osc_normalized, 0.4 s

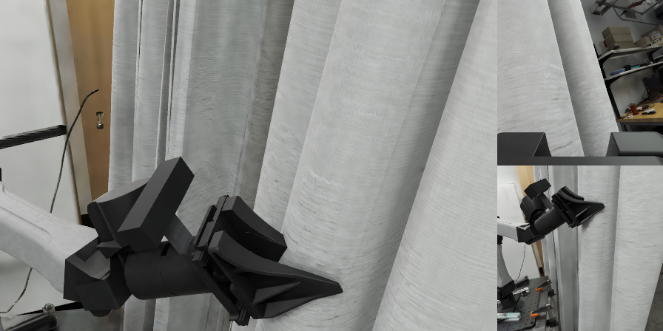R 455 -283 454, 77 -50 39, -41 -86 -31, 15. Camera 321 -607 708, 17 91 -38, 98 -18 0

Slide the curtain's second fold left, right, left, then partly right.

[-0.003, 0.000, -0.005, 0.001, 0.002, -0.005, 1.00]
